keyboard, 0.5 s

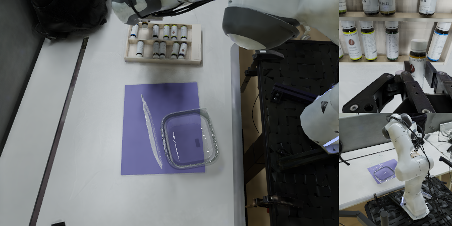R -91 759 788, 1 96 26, -100 0 5, 22. Camera 842, 0 89 46, 100 0 0

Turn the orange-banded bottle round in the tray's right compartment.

> x22
